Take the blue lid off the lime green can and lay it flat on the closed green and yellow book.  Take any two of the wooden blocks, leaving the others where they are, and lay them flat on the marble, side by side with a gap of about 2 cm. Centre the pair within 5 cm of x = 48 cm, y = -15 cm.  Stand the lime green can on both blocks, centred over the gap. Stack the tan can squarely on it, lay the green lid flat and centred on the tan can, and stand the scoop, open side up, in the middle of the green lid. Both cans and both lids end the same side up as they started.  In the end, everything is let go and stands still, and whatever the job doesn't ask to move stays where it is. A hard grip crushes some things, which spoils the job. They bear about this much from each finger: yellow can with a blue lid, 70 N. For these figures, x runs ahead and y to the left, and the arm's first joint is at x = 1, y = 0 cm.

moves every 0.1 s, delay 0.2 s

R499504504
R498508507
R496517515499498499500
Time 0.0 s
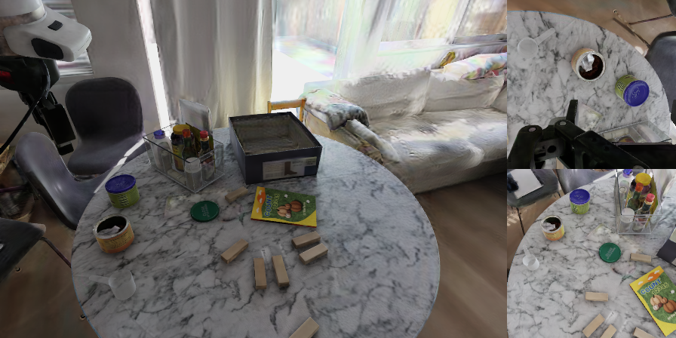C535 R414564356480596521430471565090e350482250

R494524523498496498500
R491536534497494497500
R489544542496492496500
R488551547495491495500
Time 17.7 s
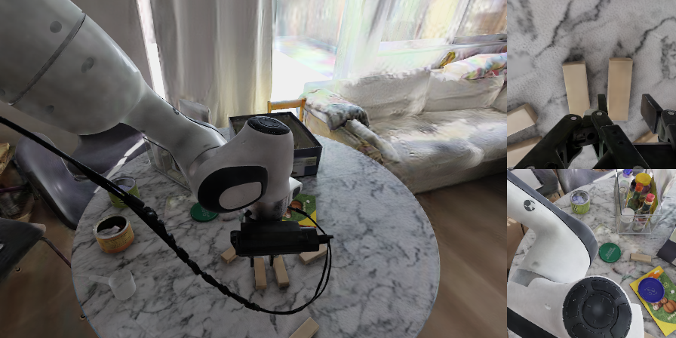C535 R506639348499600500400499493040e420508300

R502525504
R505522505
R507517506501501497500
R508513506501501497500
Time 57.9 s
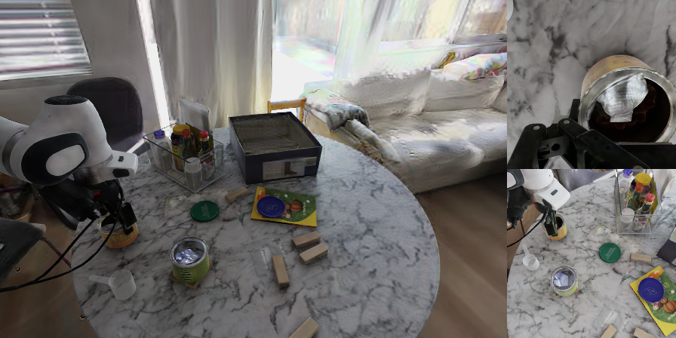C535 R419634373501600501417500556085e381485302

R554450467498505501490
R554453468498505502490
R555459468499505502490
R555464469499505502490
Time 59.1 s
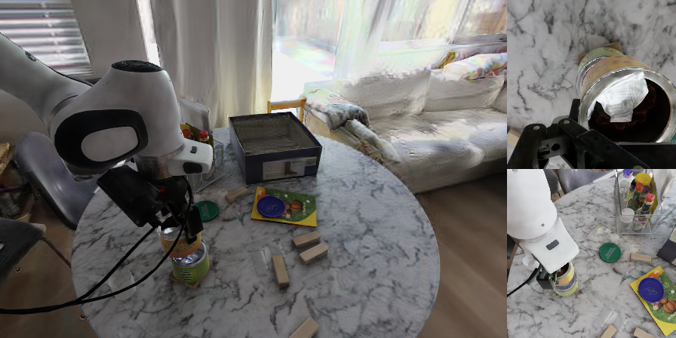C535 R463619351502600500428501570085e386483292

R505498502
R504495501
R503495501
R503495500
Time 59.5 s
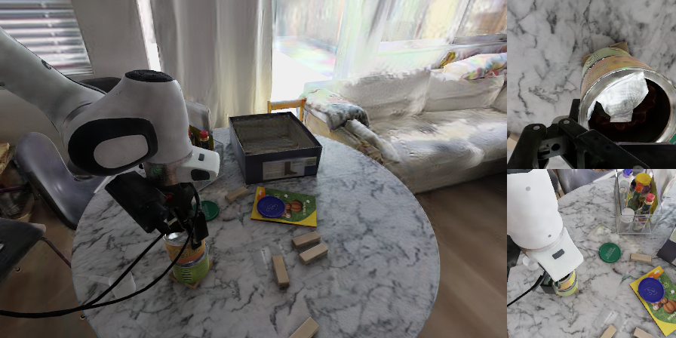C535 R464621351501600499428501570085e388484294

R502496499
R501497498
R500498498
R499499498
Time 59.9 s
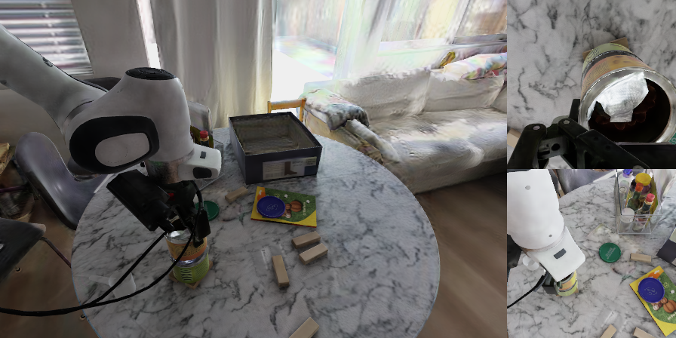C535 R465620351500600500427500569085e388484294

hold
hold
hold
hold
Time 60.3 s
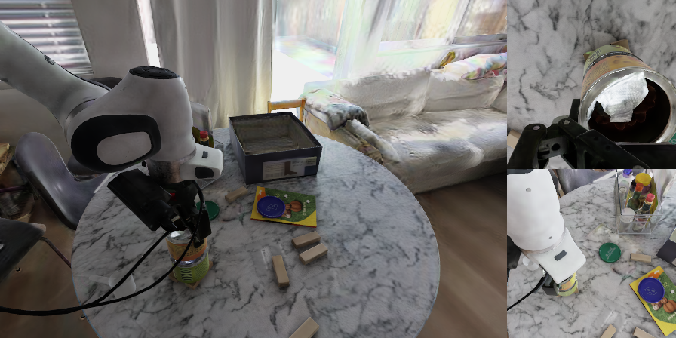C535 R465619351500600500427500569085e388484294

hold
R500503500
R500506500
R500509500
R500510500
R501509501
R502506501
R503504502
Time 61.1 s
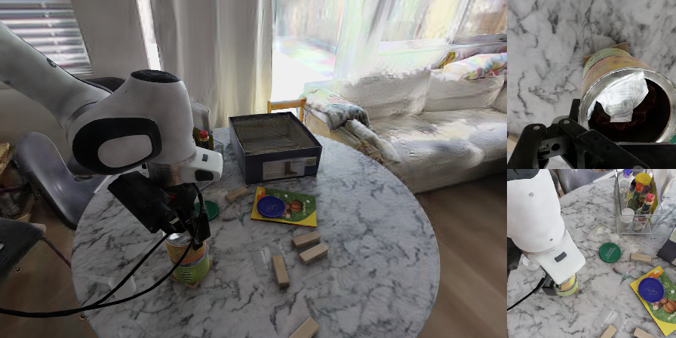C535 R465621350498600499427500569085e389485294

R503503502
R503503503
R503505503
R503506503
R502507502
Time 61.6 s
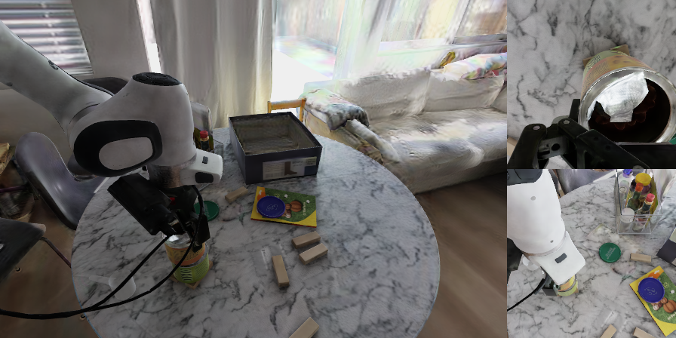C535 R465622350498600499427500569085e389485295

R502505502
R501503501
R501502501501500499514
R501501502501500499505
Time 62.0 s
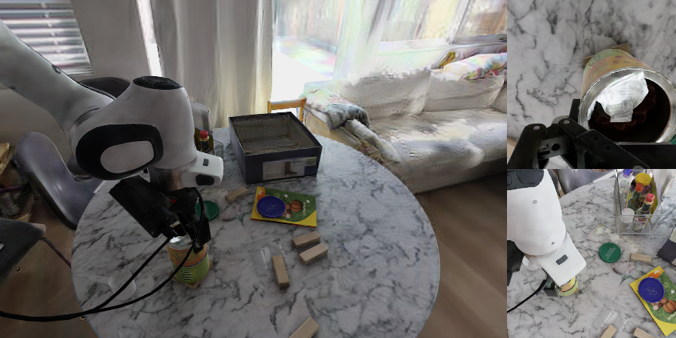C535 R465623351499600499427500569085e390486295

R502501501501500499505
hold
hold
hold
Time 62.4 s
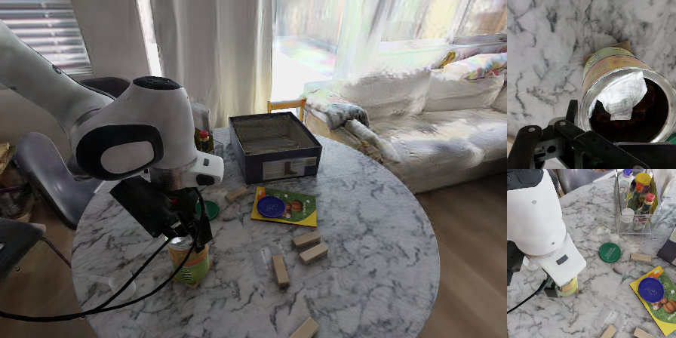C535 R465623351499600500427500569090e390486295

R499502500
R498501500
hold
hold
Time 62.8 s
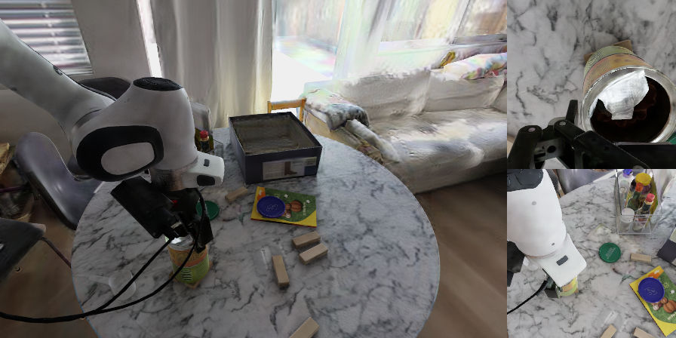C535 R466624351500600500427500569090e390486295

R499494499
R499489499
R499476500
R499464500
R496458518500502500500
R491458535499504501500
R488469553499506501500
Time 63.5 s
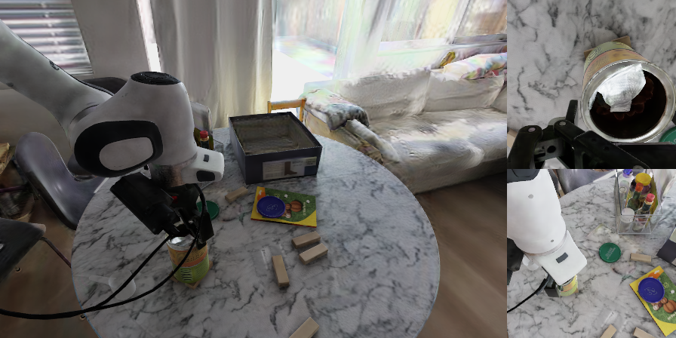C535 R466617354501600501427500569090e388485295

R486482564498508502500
R487500567497508502500
R491516567496509502500
R496533561496509502500
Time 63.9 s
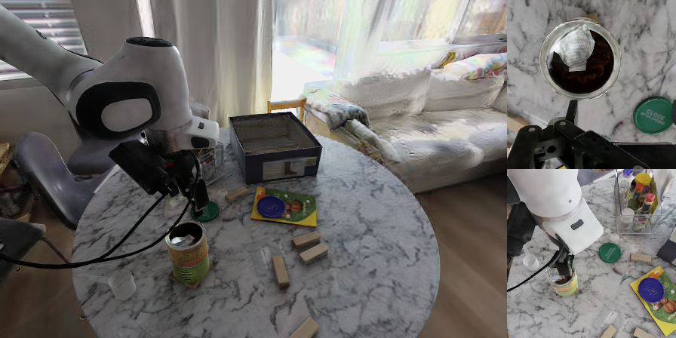C535 R461611372501600504431498573090e388486298

R499545556495509501500
R502555548495509501500
R504561545496509500500
R506558536497508499500
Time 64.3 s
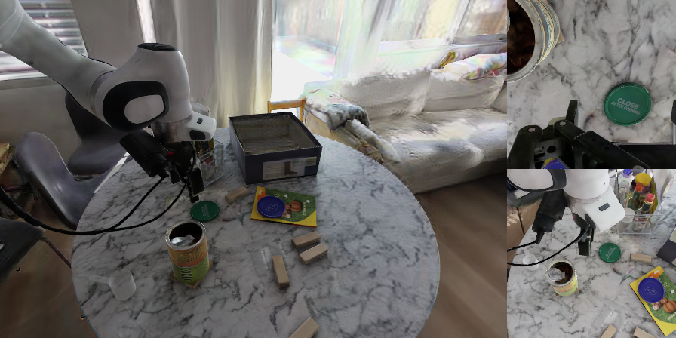C535 R458621386499600502436497577090e393492307

R507553529497508498500
R508540521498506497500
R509527515498504497500
R509514510498502497500
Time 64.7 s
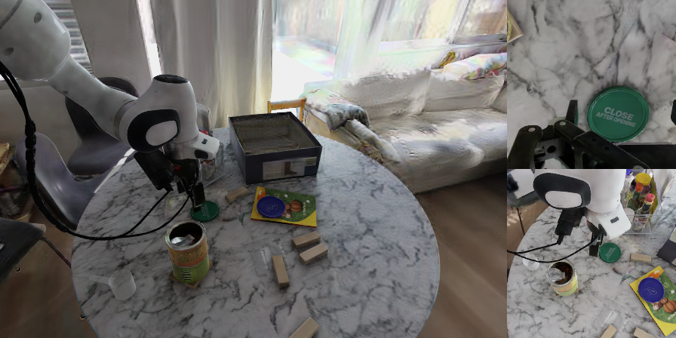C535 R457638395497600502441497581090e400501317

R508504506497502497500
R507499504497502497500
R506498503497501497500
R505498502497501497500
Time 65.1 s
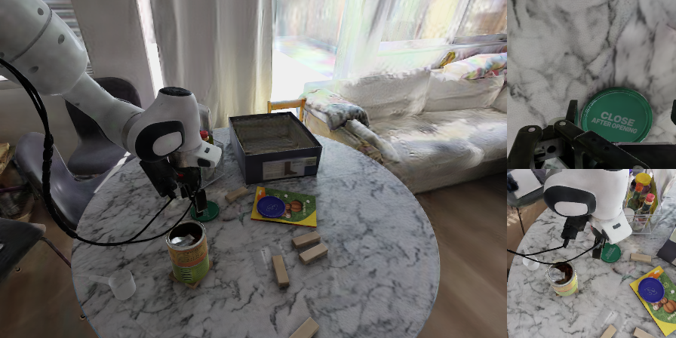C535 R458642397497600502442497582090e402505320

R504499501497501497500
R503500500497501498500
hold
hold
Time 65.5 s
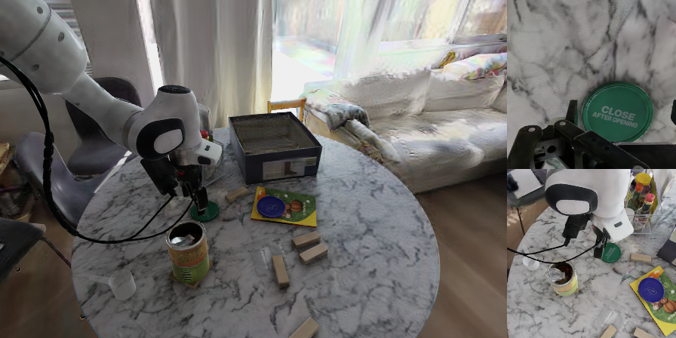C535 R459641398500600501443499582090e401505321

hold
hold
hold
hold
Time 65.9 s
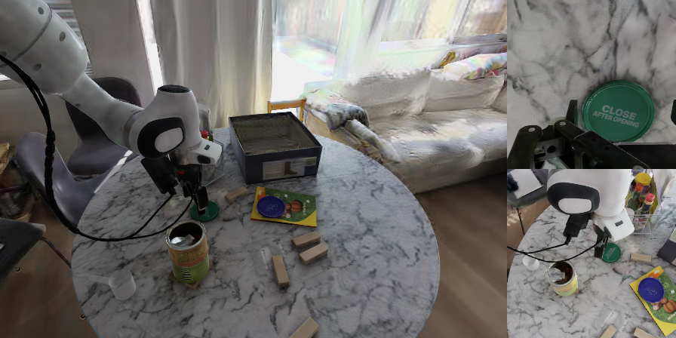C535 R460641397500600500443500582090e401506321

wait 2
R498507502
R498515503
R498523504
R499529504
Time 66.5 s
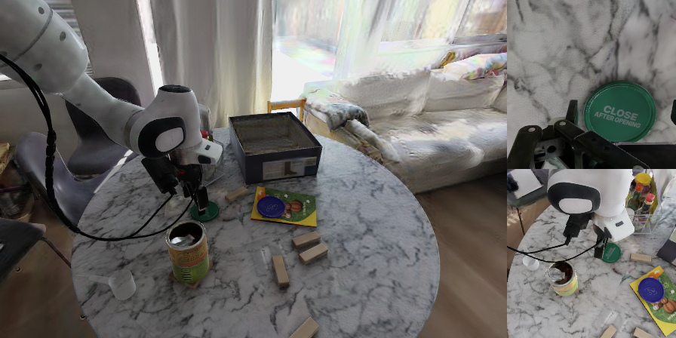C535 R459642397500600499443501582090e402507322

R501527506
R503524507
R506517509503500498500
R509512510503500498500
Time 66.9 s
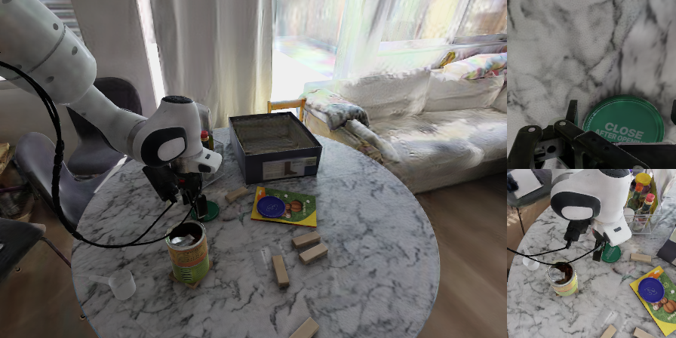C535 R458650396498600497443501582090e403510324

R512507512503500498500
R514504513503500498500
R513502510
R512502509
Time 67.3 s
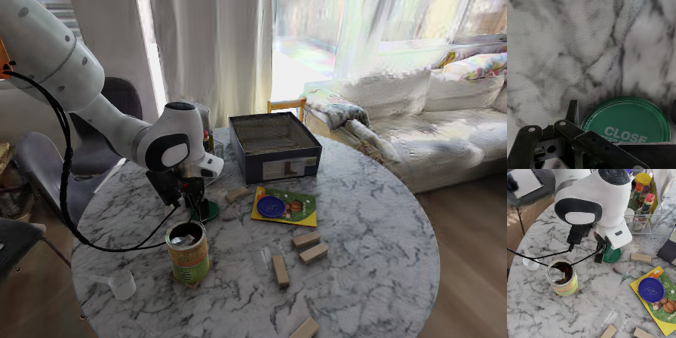C535 R460652399499600498443501582090e405513326

R511502508
R511502507
R509502505
R509502505
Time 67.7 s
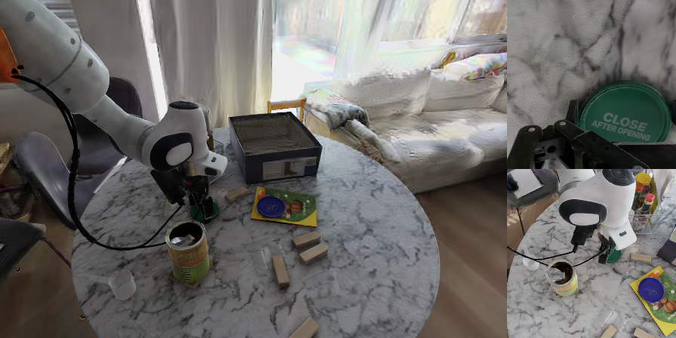C535 R463652401500600499443501582090e405514326

R509502505
R507502504
R506501502
R504501501
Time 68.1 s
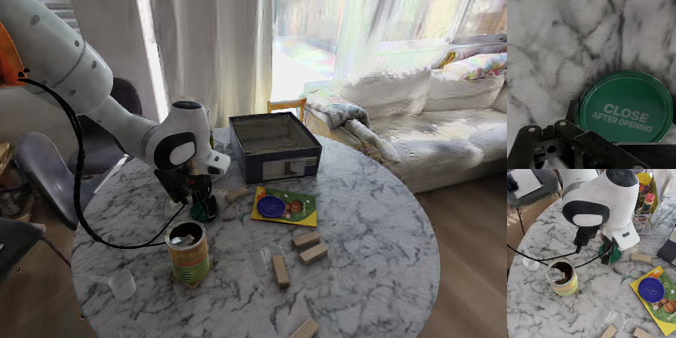C535 R465652402501600499444501583090e406516327

R503501500
R502501500
R502501500
R502501500
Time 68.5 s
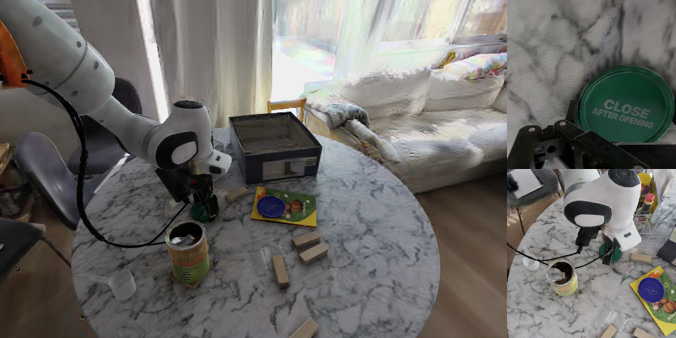C535 R465652402501600500444501583090e406516327

hold
hold
R499501501
R498501501
R498501501
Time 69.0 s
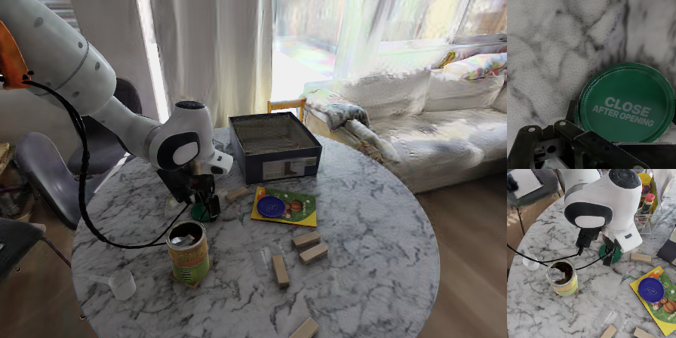C535 R466652402501600500443501582090e407517327

R498501501
R498501501
R498501500
R498501500
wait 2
R498501500500500501482
R499501500500500501482
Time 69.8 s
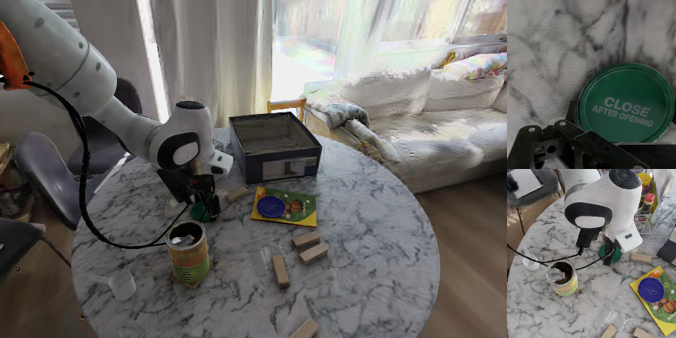C535 R466652402500600500443500582090e407517327

R499502499500501500484
R500502499500501500484
R500502499500501500484
R500502499
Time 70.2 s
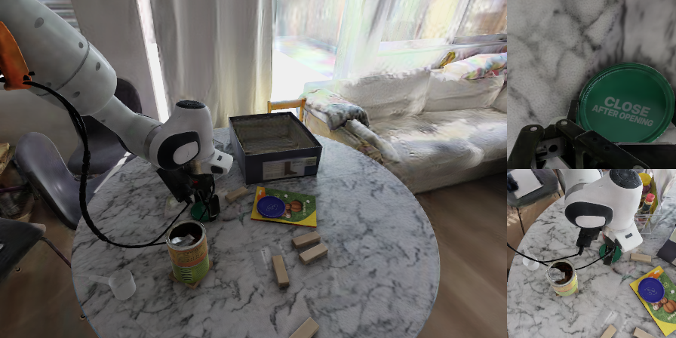C535 R466652403500600500443500582088e407516327

R500502499
R500502499
R500502499
R499496499
R500490499
R499476498
R499462497
R499441492
R499422487
R498413475
R495410462
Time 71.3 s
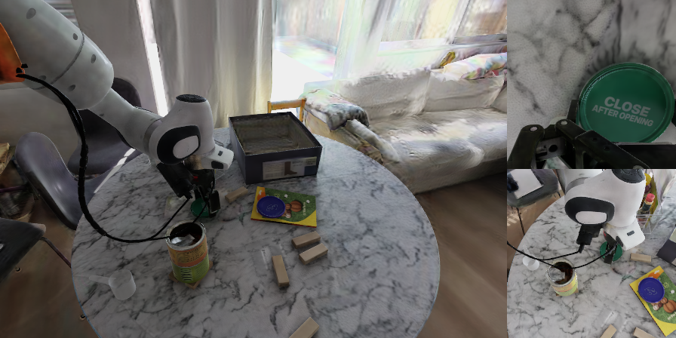C535 R467644403500600500444500583088e405512324

R491420445
R489429433
R487445421
R486456415
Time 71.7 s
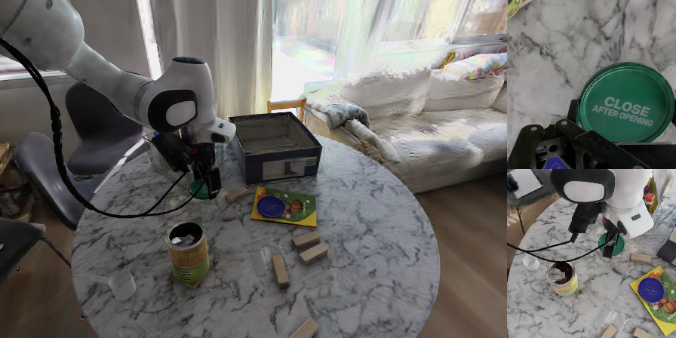C535 R469621391500600500444500583088e399498313

R485471411
R485481410
R485491421
R487498433502498498490
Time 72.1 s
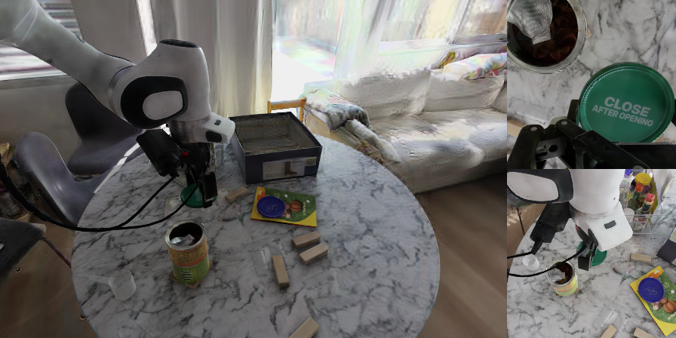C535 R468614370498600498444501583088e393489302

R488500452503498497490
R490500467503498497490
R492496481503499497490
R494492490503499497490
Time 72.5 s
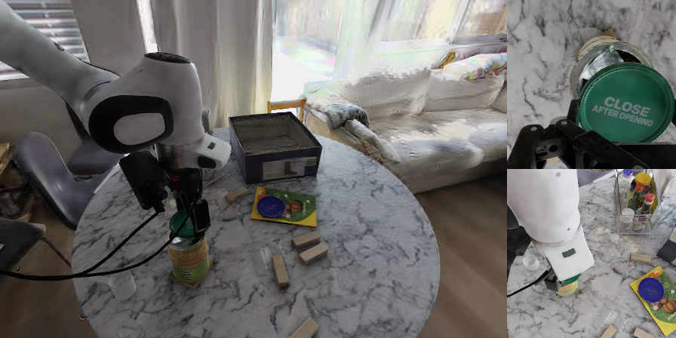C535 R467617353497600497444501583088e389485295

R496490495503499497490
R497489497503499497490
R497489497503499497490
R497489497503499497490
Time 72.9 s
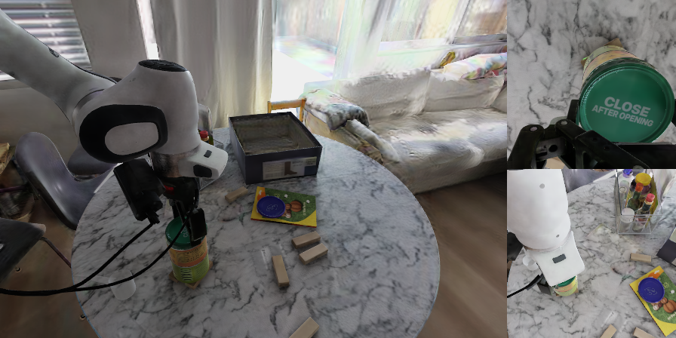C535 R466618351497600497444501583088e388484294

R497490497502499497490
R498493497
R498496498
hold
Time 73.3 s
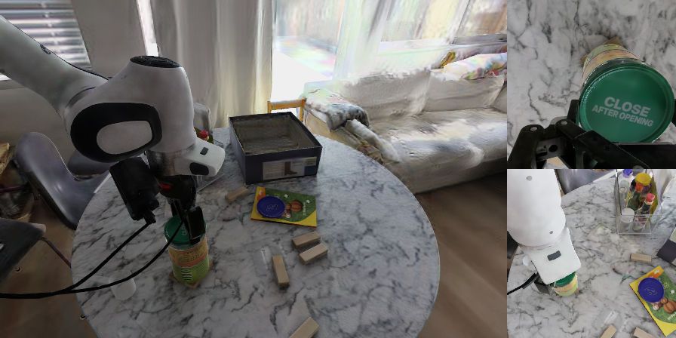C535 R465615351499600500443500582088e386484292

R501502500
R502503501
R502502501
R502502501
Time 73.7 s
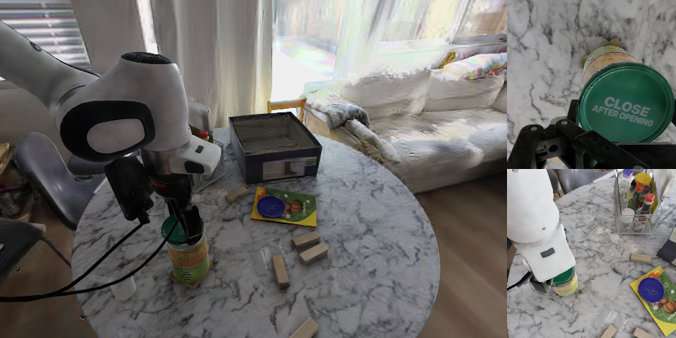C535 R464614350500600500443500582088e385483291

R502502501
R502502501
R502502501
R502502501
R503502502
R503501502
R503500502
R502500502
R502499501
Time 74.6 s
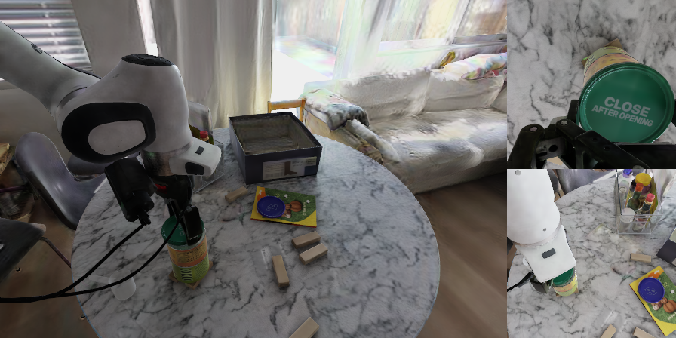C535 R465615350500600500443500582088e385483292

hold
hold
hold
hold
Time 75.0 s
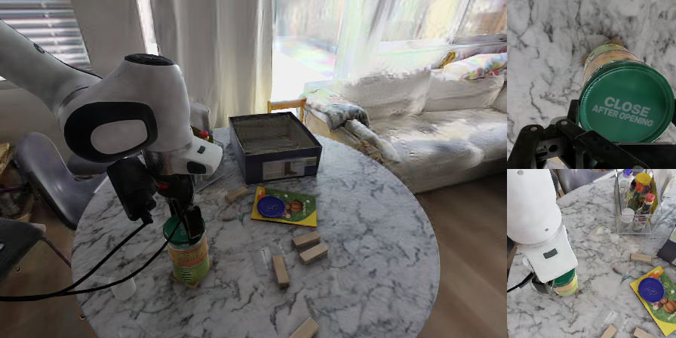C535 R465615351500600500443500582088e386483292

hold
R498504499
R498507499
R498509499
R499510500
R499509500
R500508501
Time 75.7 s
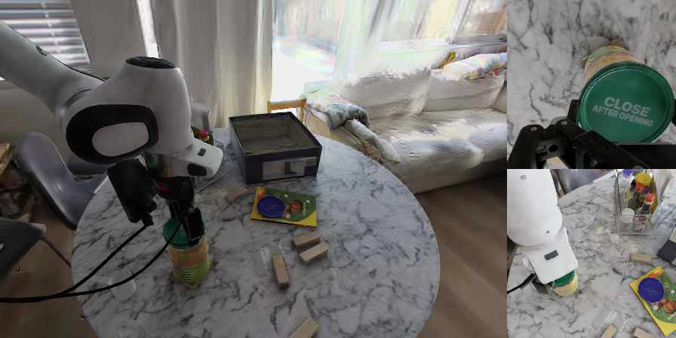C535 R465617350499600499443501582088e386484293

R500505501
R499503501
hold
hold
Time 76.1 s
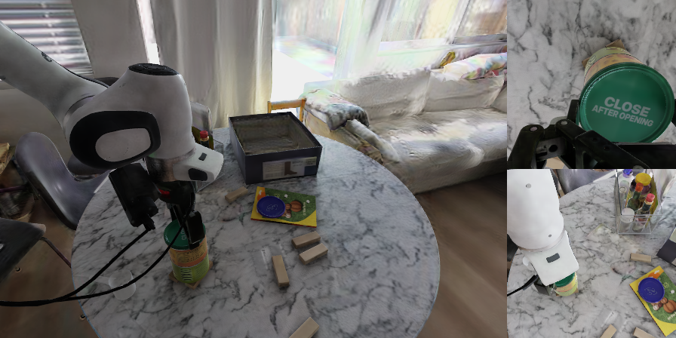C535 R465619351499600499443501582088e387484293

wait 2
R499500500501501500514
hold
R498501499
R498501499
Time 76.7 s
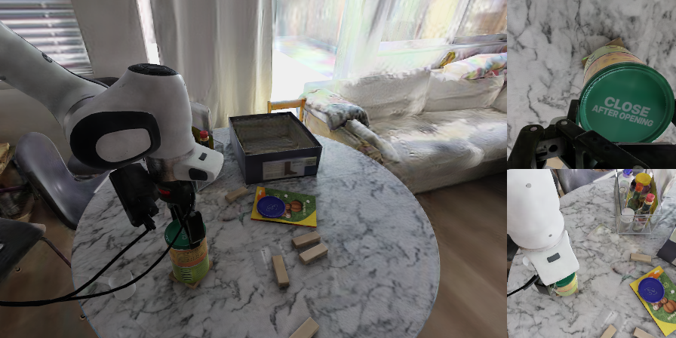C535 R465619351500600499443501582090e388484294

R498501499
hold
hold
hold
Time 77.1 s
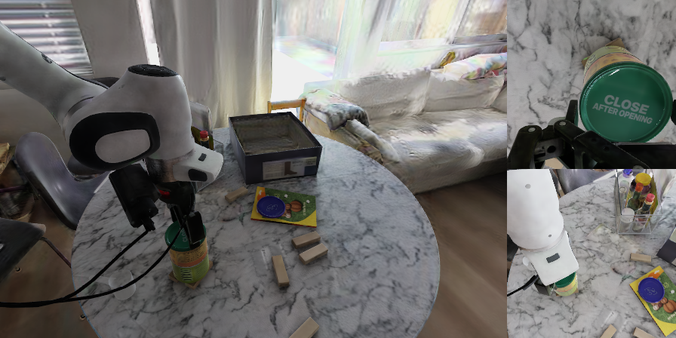C535 R465619351500600499443501582090e388484294

hold
hold
R500493500
R500488499
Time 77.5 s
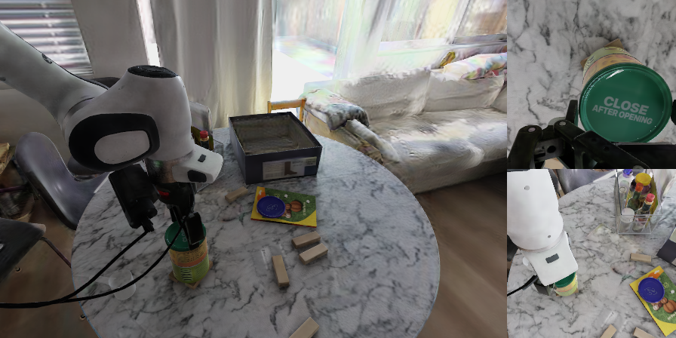C535 R465619351499600500444500583090e387484293

R494479497
R487472495500501500500
R466476487500505500500
R446483479499509501500
R430494473499511501500
